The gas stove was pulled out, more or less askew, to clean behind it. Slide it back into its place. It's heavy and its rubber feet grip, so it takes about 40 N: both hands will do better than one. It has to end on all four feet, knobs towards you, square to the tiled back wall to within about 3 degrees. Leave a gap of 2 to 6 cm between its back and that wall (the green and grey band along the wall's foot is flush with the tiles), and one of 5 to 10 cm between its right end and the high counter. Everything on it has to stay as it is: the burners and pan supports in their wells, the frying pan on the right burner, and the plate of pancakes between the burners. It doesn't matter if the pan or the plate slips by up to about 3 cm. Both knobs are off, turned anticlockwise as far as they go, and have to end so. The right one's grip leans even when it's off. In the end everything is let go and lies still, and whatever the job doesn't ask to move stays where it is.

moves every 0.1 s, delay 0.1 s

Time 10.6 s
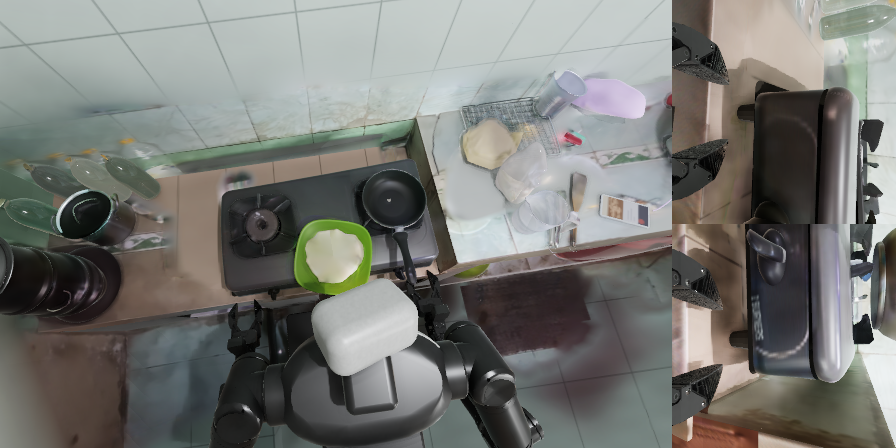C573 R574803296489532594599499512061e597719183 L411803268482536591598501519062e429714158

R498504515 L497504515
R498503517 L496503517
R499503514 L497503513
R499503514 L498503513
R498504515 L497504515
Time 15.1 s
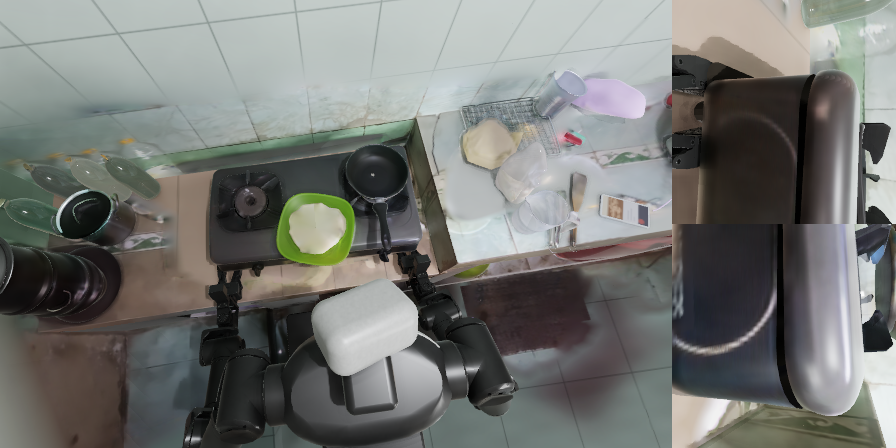C573 R558804333480535592598503520023e594734206 L394802306484536592599501517027e420728180

R482458526510497503490 L477477528506497502490e497507516
R480454530511496503514e501504512 L477477528506497502514e498508516
R482464523509496503513 L476480530506497501510e499509518
R485473514508497503510 L482487517504497501507
R495487508505499501500 L493497501
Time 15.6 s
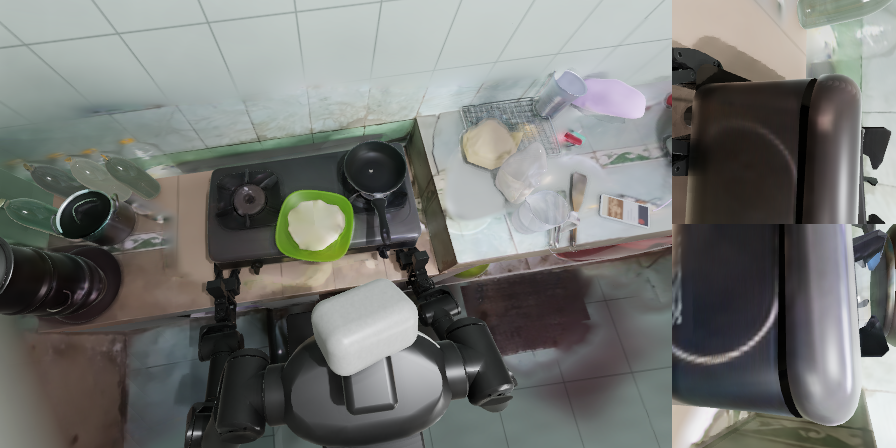C573 R555802336477533592597503523035e594734207 L391801311483535592598501518036e420730182

R497488507504500501500 L495498499
R498490505504500501522 L496499498501499501522
R498494504503500500522 L496501497500499501522
R500497504502500500517 L498502497500500500516
R503496505503500500507 L501500500502500500506
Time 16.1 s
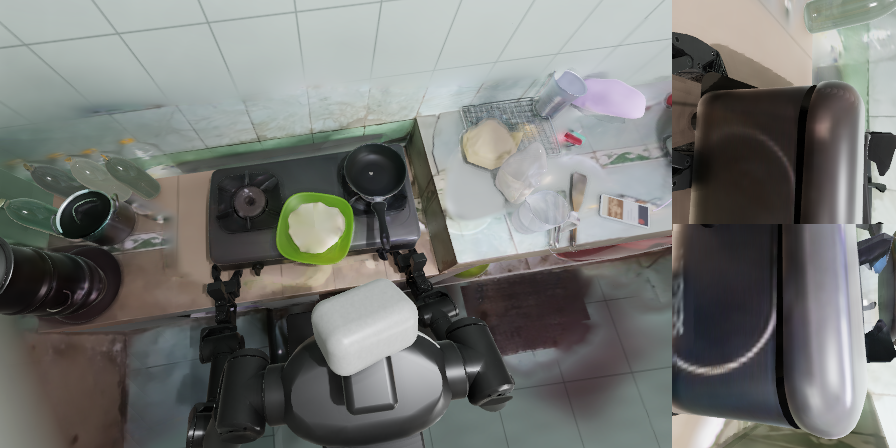C573 R554807333477535591597503523055e592735208 L390806308482537591598502519056e421730182

R504496505503501500500 L502499501502500500500
R503497504 L502500501
R503497498 L503500495
R504498493 L504500489
R504499490e507496495 L504501485
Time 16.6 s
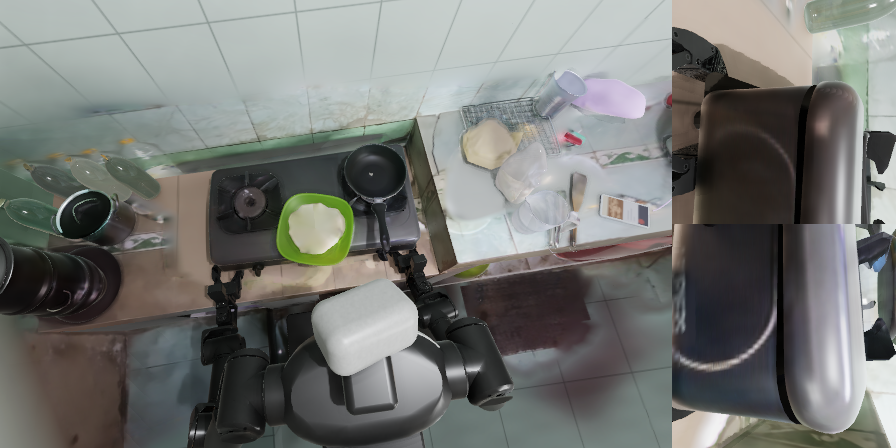C573 R555806333478532592597503522057e592735208 L391805306482535592598501519057e422730182

R504500489e507496495 L503502484
R501502493 L502501489
R501500493 L502499489
R502498490 L502497487
R503498488 L502498484
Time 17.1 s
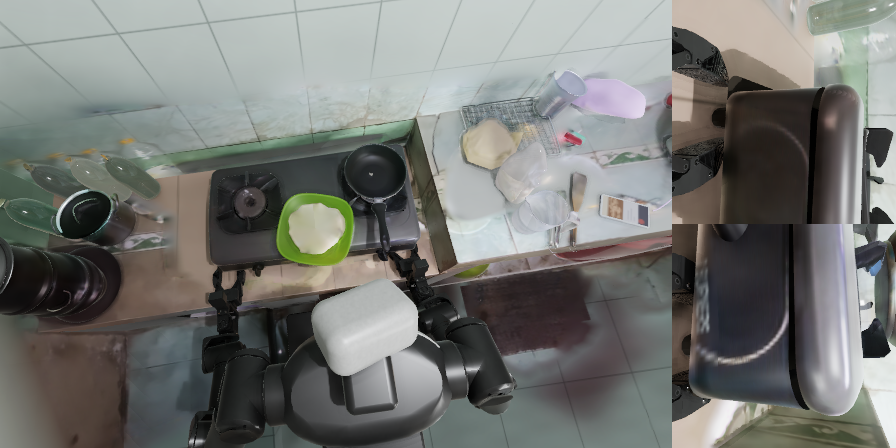C573 R555805329478532592597503522057e594734205 L392805300482535592598501518057e423728177

R503498489 L502497484
R503498492 L502497488
R503497492 L501496488
R503495491 L502494487
R503494489 L501494486e507494487
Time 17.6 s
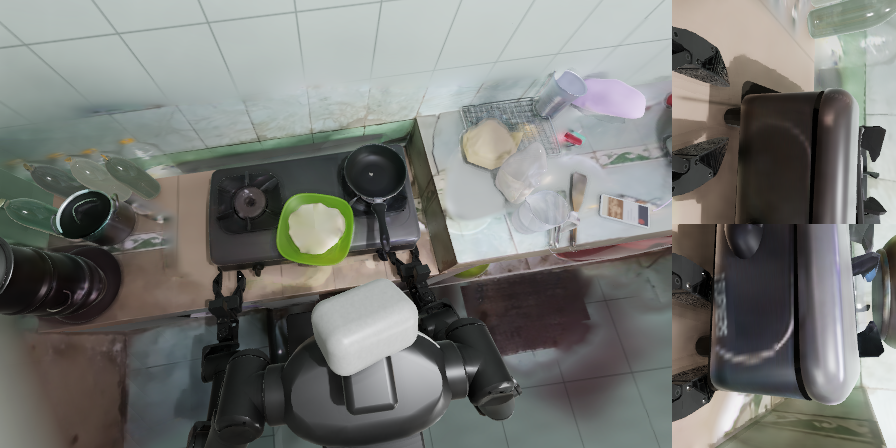C573 R556804325478532592597503522057e595731202 L394803294482535592598501518057e424725172

R503493490 L502494486e507494487
R503494491 L501494487
R503495492 L501495488
R505486481 L503484478
R507474470 L505473466
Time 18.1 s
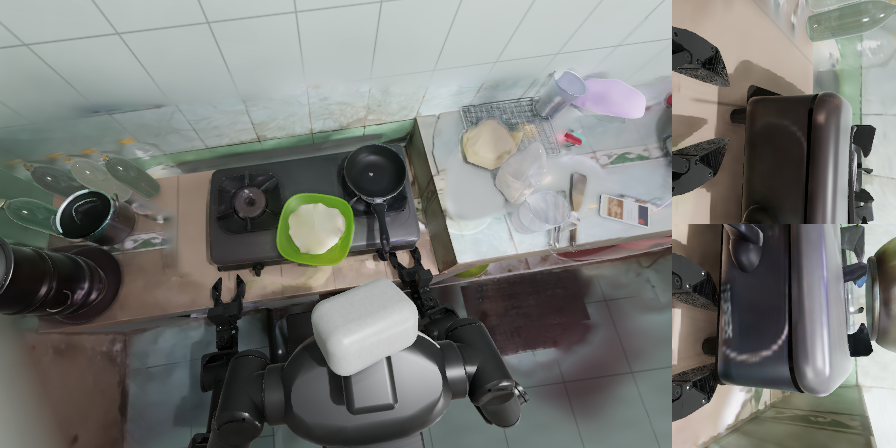C573 R557800319478532592597503522057e598728197 L395798287482535592598501518057e425721166

R505481479 L503482476
R501491495 L500495491
R501499502
R500501502
R500500500 L500500500
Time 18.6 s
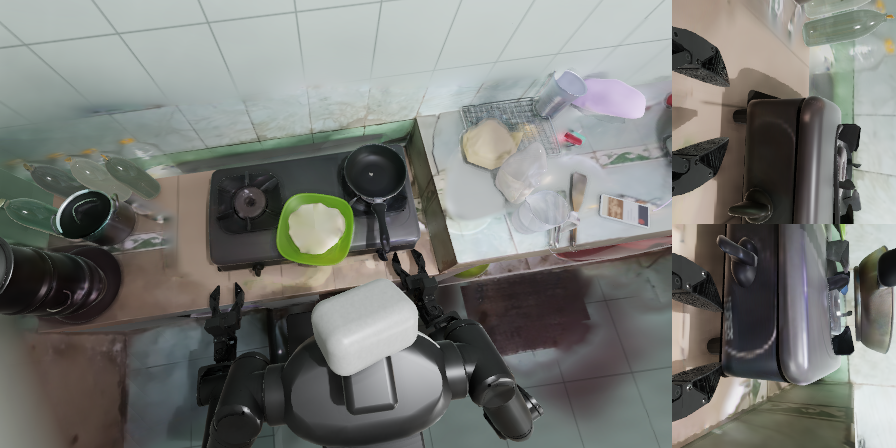C573 R558795314478532592597503522057e601723192 L396794282482535592598501518057e425715160

R500500500
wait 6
R501503497 L500504503
R501506495 L501509507
R502512493 L502511511
R503514494 L502512512500501500500
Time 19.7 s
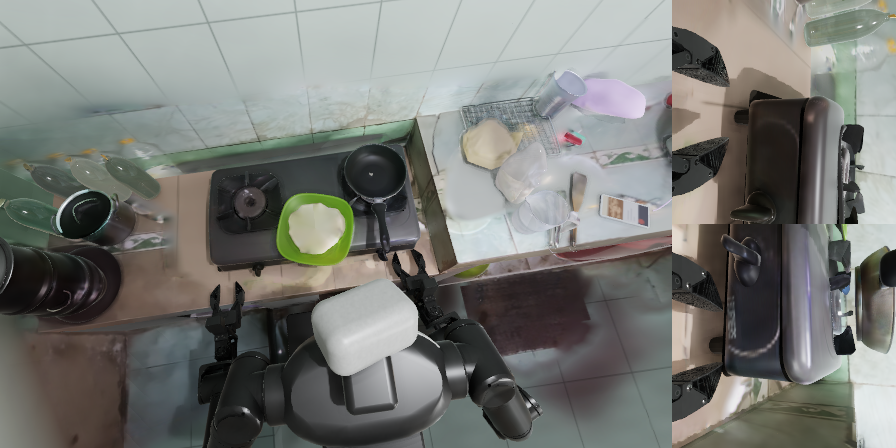C573 R559797312478532592597503522057e600724192 L396796284482536592598501519057e425717162

R504514495 L501512512
R504514495 L501512512500502499500
R503511497 L501509511
R501509506 L499507513
R500507514500501501500 L500507517
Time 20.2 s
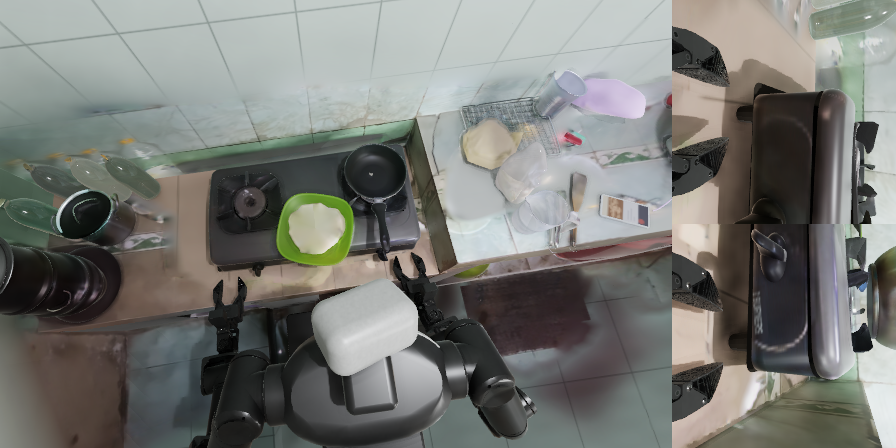C573 R560803311478532592597503522057e598726194 L396802289484536592599501517057e425722168

R500507517 L500507519501501500500
R499507514 L500506516
R498504514 L499504516
R497503516 L498503519500501500500
R497502518 L498503520
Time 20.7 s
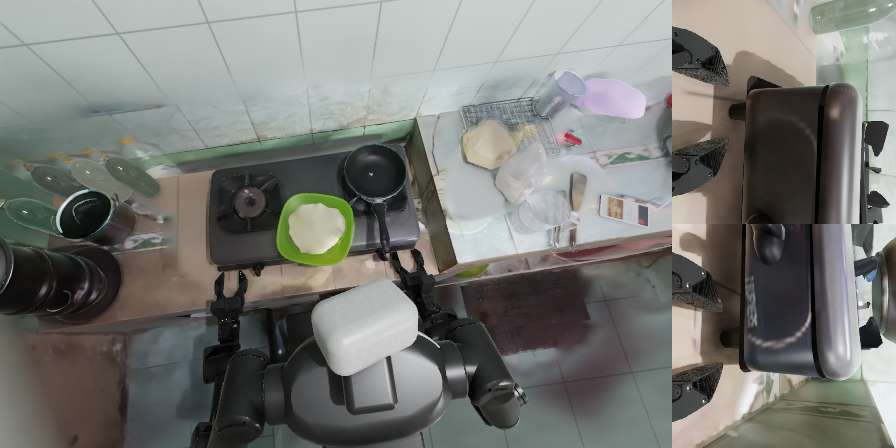C573 R560805319479532592598503522057e596730198 L395805297484536592599501516057e425727174

R497503516 L498502518
R497502513 L499502516e503508512
R497502512 L499502515e503508511
R498502511499500500484 L498501513501500500485
R498502509499500500484 L498500510501500500485
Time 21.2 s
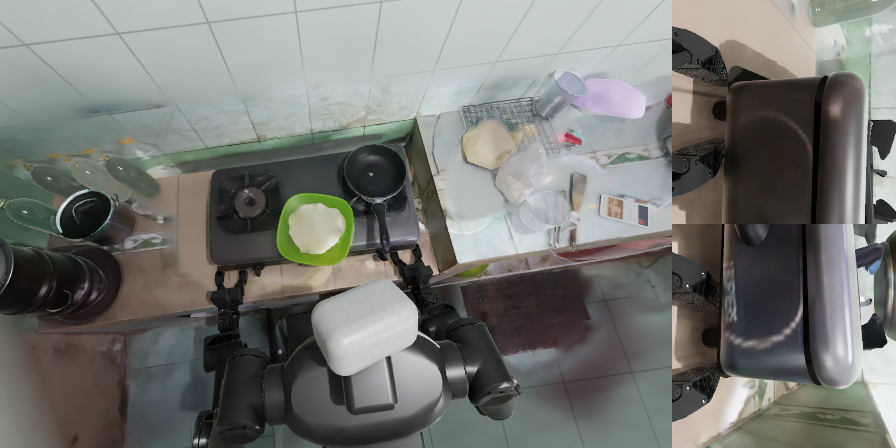C573 R559806326479533592598503521054e595732203 L394806304485536592599501516054e425730179

R498499505500500500460 L500500506500500500460
R499499501500500500464 L501499502500501500463
R500500498500500500475 L502498499500501500474
R501500497500500500483 L502498497500501500484
R500488500502500501483 L501490498501500500484
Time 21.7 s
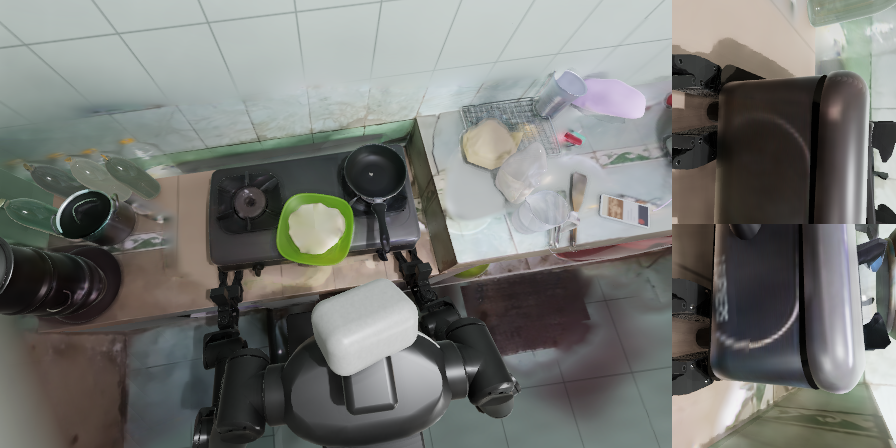C573 R558806327479533592598503521027e595732203 L394806305485536592599501516027e424730180

R498477504503500502483 L499483500502500501484
R495465508505499503490e504495492 L496478503503500501490
R492457513508499503490 L493473507504500502490
R491459520509499503490 L492476509504499502490
R489460523509498503490 L490479510504499502490
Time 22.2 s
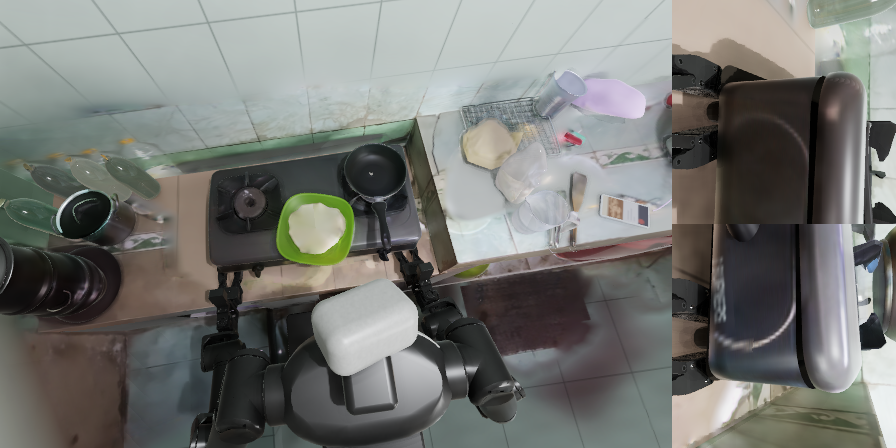C573 R559803326479534592598503521027e596731201 L394803303485538591599501516027e424728177

R487458526509497504490 L488480511505498502490
R486458527510497504490 L488480512505498502490
R484452534511496505490e499505512 L487479513505498502490
R485456534510496504490 L487478515505498502490
R487461530510497504490 L488480515505498502490
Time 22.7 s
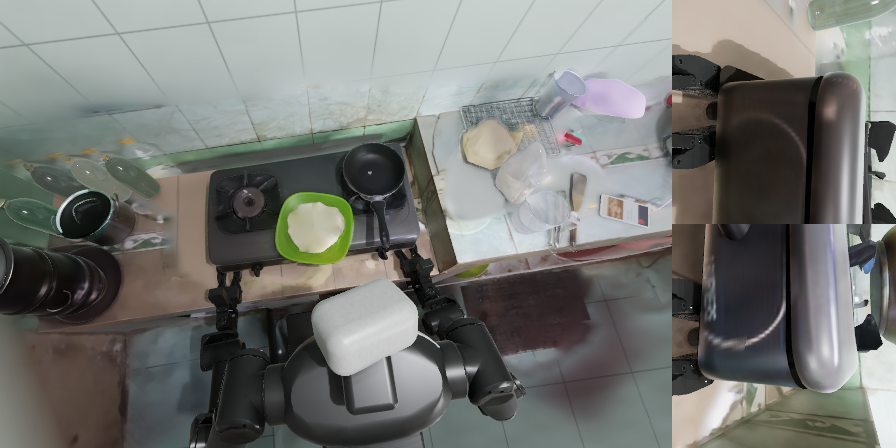C573 R557801330475534591597504525027e597731203 L393803304483538591598501518027e424729177

R488463528509497504490 L489482514505498502490e502504506
R488464527509497504490 L489483513504498502490
R489466526509497504490 L489485512504498502490
R490467523508498504490 L490485511504498502490
R491467519508499503490 L491486509504499502490
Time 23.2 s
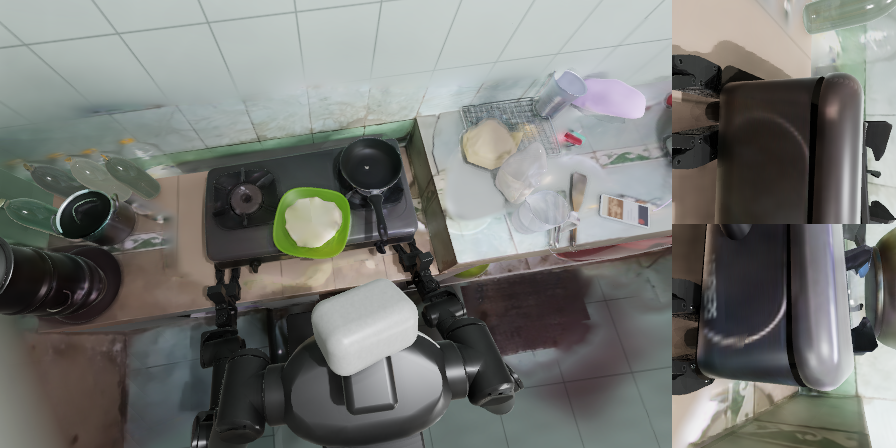C573 R555800334472532590596505528027e597733206 L392802306482537591598501519027e424730178

R493473515507499503514 L493489509503499501514
R495478513506500503510 L494492509503499501510
R496482512506500502507 L496495508503500501507
R496485509505500502500 L501499503
R496484508505500502500 L502497503
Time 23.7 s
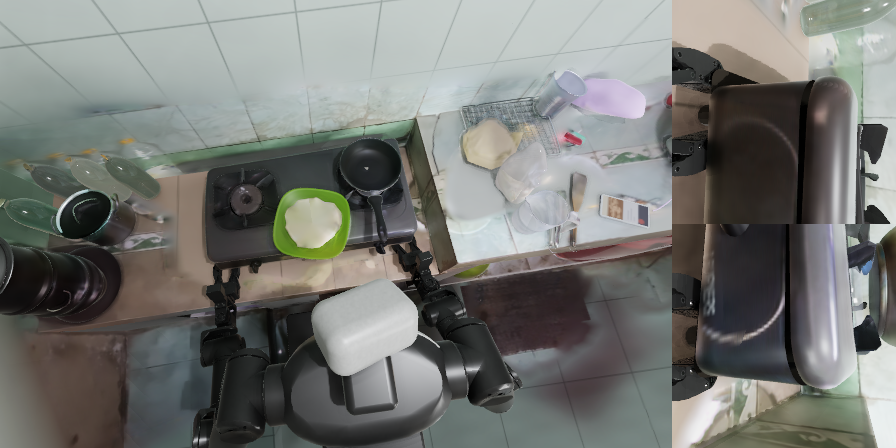C573 R556803334472534590596504528034e596733207 L390802307481536591598502520035e425730180

R497486507505500502524 L503497503502501500522
R498489507505500502524 L503497504502501500523
R498492507504500502517 L503498505502501500517
R498496504502500502507 L504499504501501499507
R499500501 L504501501
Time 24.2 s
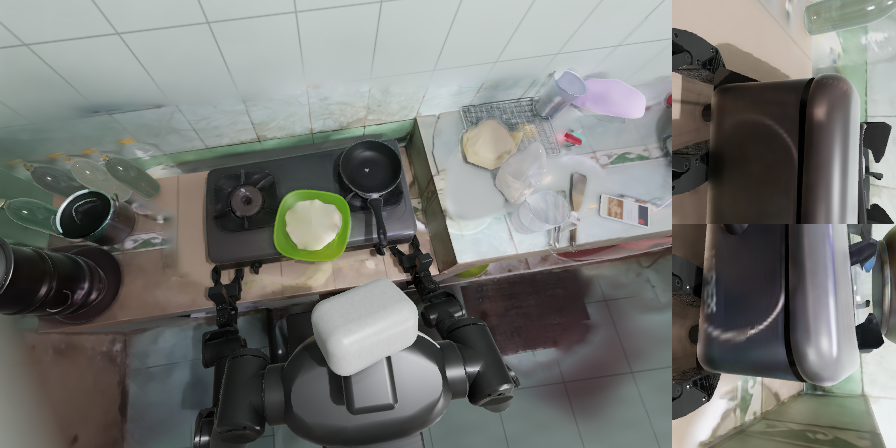C573 R556804334472533590596504528056e595734207 L391804306482536592598502519057e425731180

R500502500501500500500 L504502500
R501502495 L504501494
R502501491 L504500491
R502502488 L503500489
R503501489 L502500489
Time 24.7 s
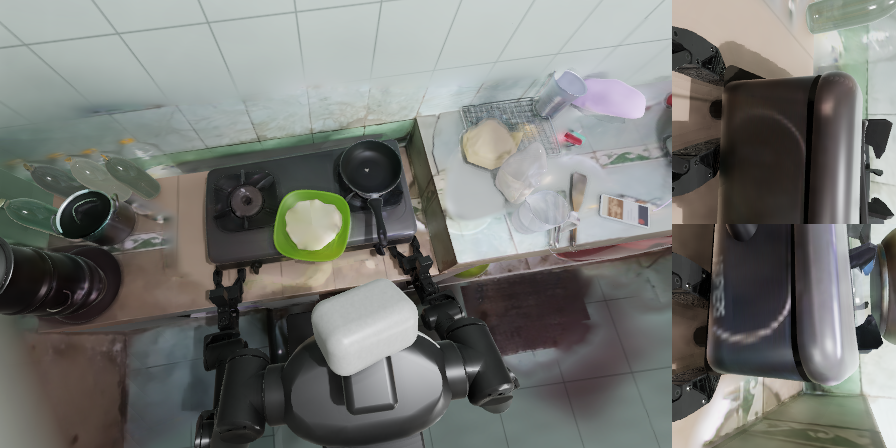C573 R556804331472532591596504528057e595733206 L393805303482536592598501519058e426730178

R503501489 L502500489
R502501493 L502501493
R502500492 L502499495
R503498490 L502497494
R504498488 L502498491
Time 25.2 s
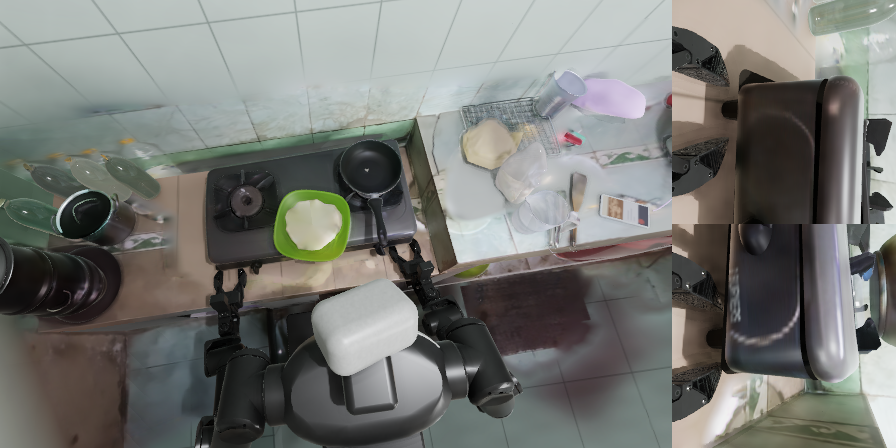C573 R557804326472532591596504528057e596732203 L394805299482536592598501519058e427729175

R504498488 L502498491
R503498488 L502498490
R503496488 L502495490
R503495489 L502494489
R503494489 L502493490
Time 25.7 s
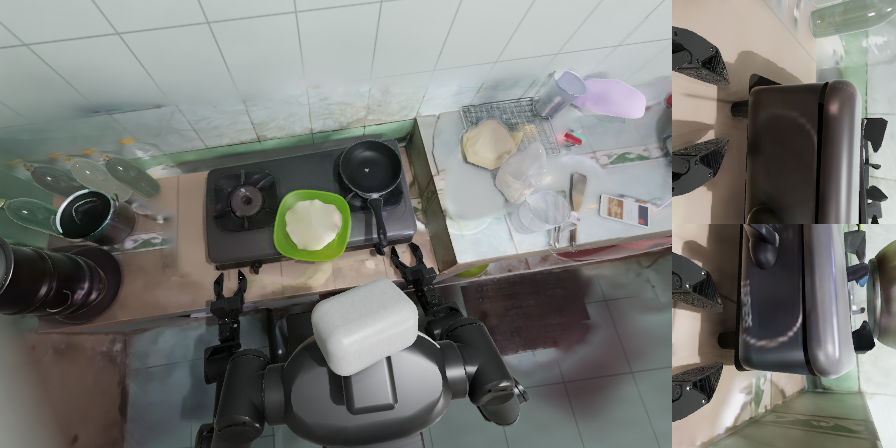C573 R558802321472532591596504528057e597729198 L395803294482536592598501518058e427726171

R503494489 L502493489
R503494489e499494488 L502492489
R503495489e499494488 L502493489
R503498493 L501495493
R502497494 L501495494
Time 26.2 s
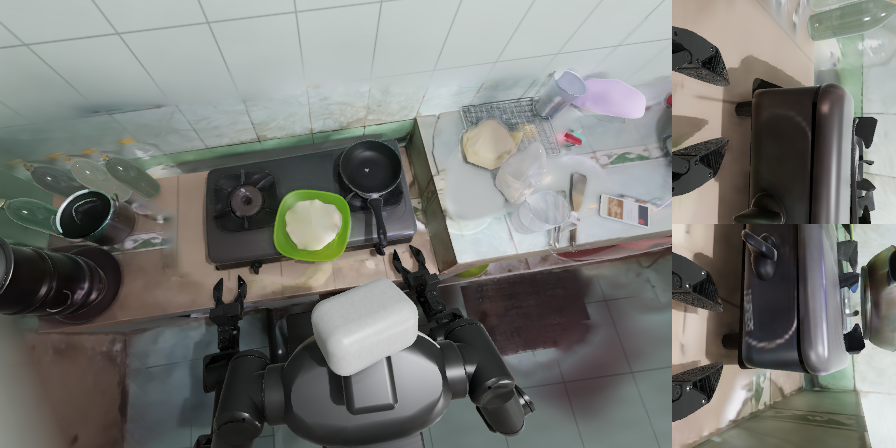C573 R559800316472532591596504528057e598726194 L396801289482536592598501518058e428723167

R502494494 L501493494
R502495492 L501493493
R503496493 L500494494
R503496494 L500495495
R502496496 L501495496
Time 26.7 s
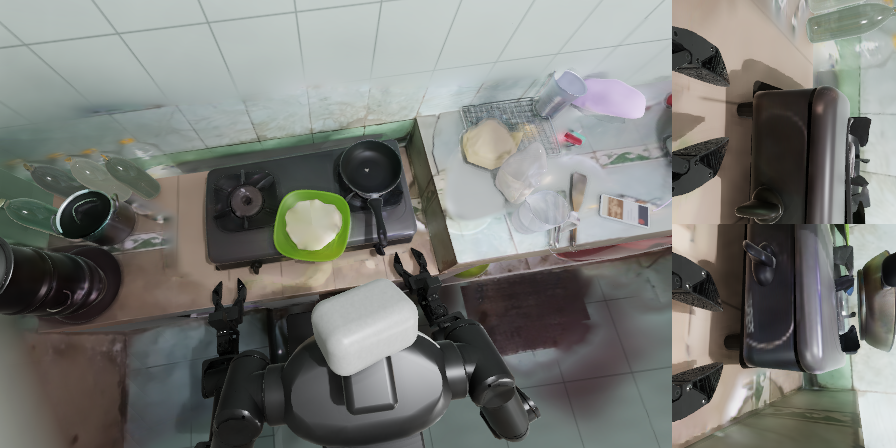C573 R560797313472532591596504528057e600724191 L396798285482536592598501518058e428720164

R502496496 L501495496
R502497496 L501495496
R501498498 L500496497
R501498498 L500496498
R501499498 L500496498
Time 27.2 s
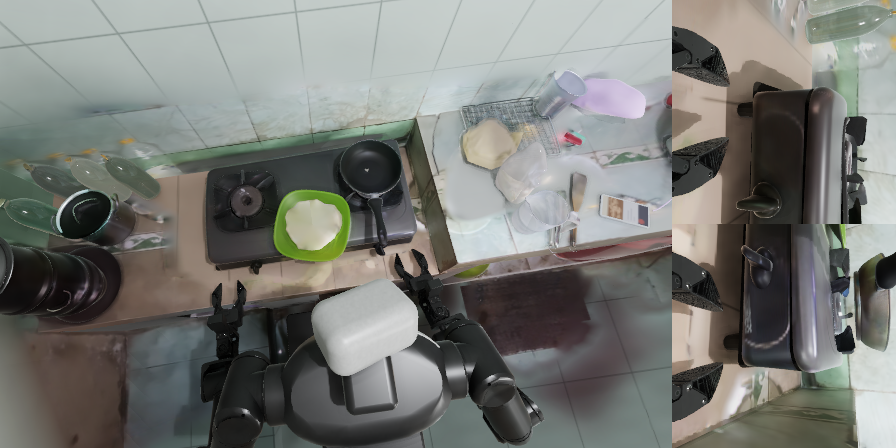C573 R560795312472531591596504528057e601722190 L397796284482536592598501518058e428718162

R501500498 L500497498
R501499499 L500497498e495496499
R501499499 L500497498e495496499
L502498499
R501500500 L502498499
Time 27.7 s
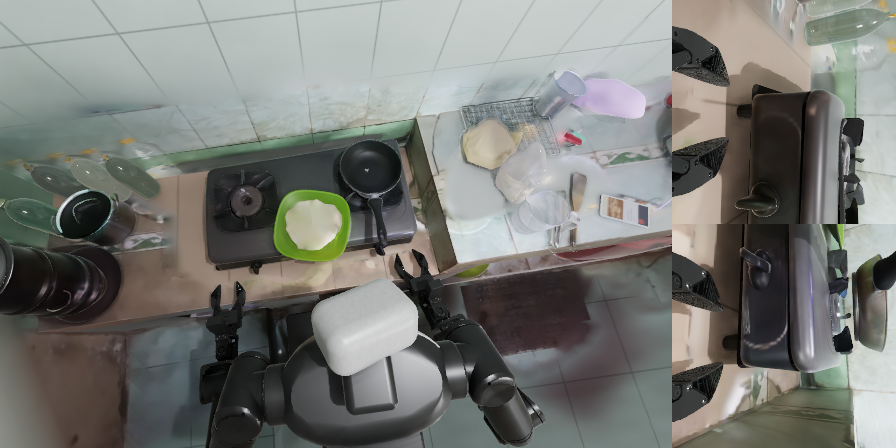C573 R560795312472531591596504528057e601722190 L396795282482536592598501519058e427717161

L502498499
L501498499
R501499499 L500498499
R501499498 L500497499
R500498498 L500497499
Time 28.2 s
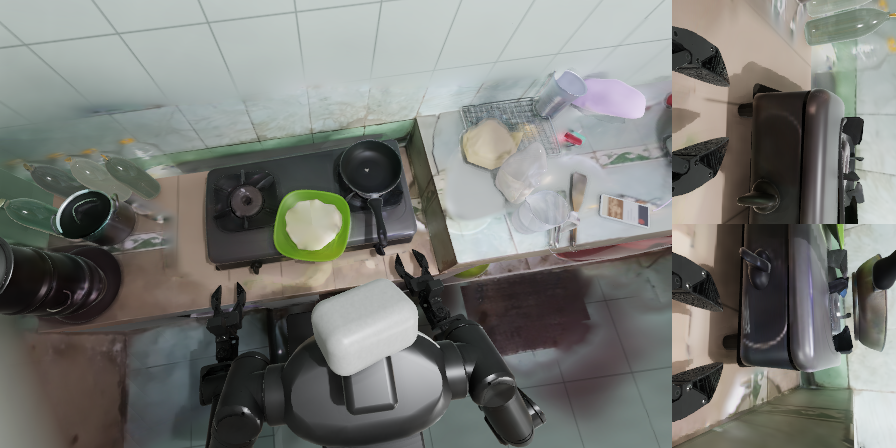C573 R560795311472532591596504528057e601722189 L397795282482536592598501519058e427716160

R500498498 L500497500
R501498498 L500498500
R501499498 L500498499
R500498499 L500498499
R500497499 L500497499
